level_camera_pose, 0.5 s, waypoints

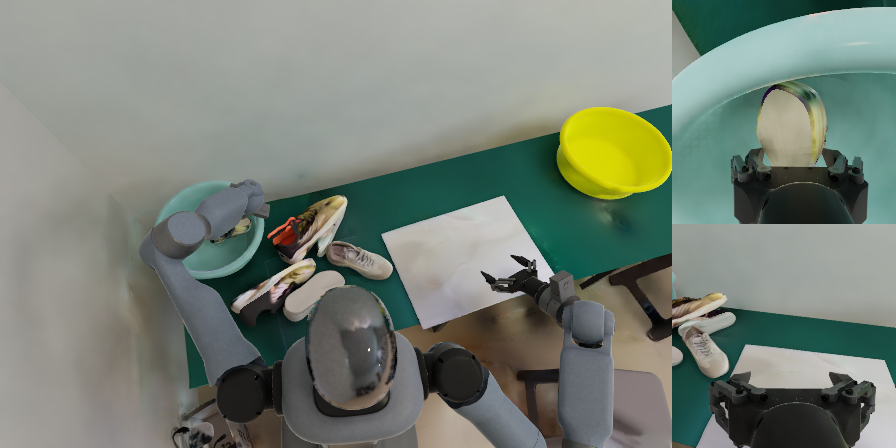R 440 1062 427, -37 59 72, 89 0 46, 103. L -425 1253 650, -51 86 11, -5 10 -99, 78. Camera 1331, -1 89 46, 100 2 0
R610766357463559572589500546103 L394813413449586511495510401078

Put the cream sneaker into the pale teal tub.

L394813413449585511495510401093
